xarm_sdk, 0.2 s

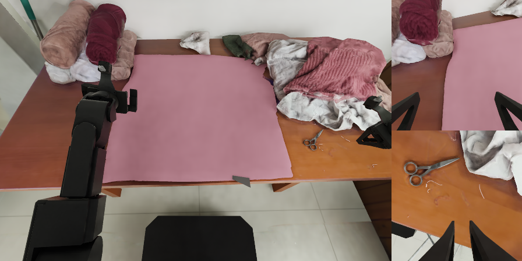R 469 -501 87, 18 7 -98, 44 -90 1, 19. L 611 278 143, 86 10 -51, 0 -98 -18, 99. Base. Camera 219 26 567, 51 0 -86, 0 -100 1
right.set_servo_cartesian([468.7, -500.7, 87.0, 179.2, -11.3, 26.1])
right.set_gripper_position(164)
left.set_servo_cartesian([610.8, 277.8, 143.3, -160.2, -57.4, -16.6])
left.set_gripper_position(843)
base.move(0.0, 0.0, 0.0)

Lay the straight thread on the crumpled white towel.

right.set_servo_cartesian([482.1, -515.4, 82.4, 178.3, -8.2, 33.2])
right.set_gripper_position(168)
left.set_servo_cartesian([610.8, 277.8, 143.2, -160.3, -57.2, -16.5])
left.set_gripper_position(842)
base.move(-0.2, 0.0, 0.0)
